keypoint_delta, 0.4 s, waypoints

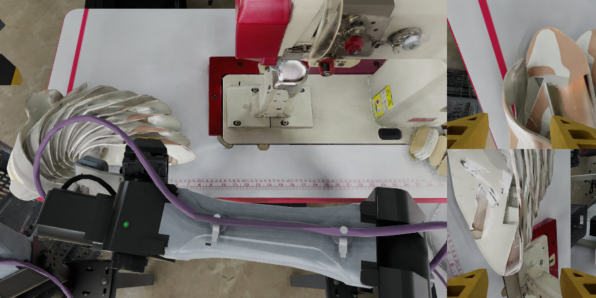R -124 505 183, -11 65 76, 11 -75 65, 45. L -420 536 365, 45 88 15, 87 -40 -28, 40. Camera 697, 0 93 37, 100 0 0

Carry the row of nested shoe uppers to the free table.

R499503500502504497502498503 L500500500503499498495502501
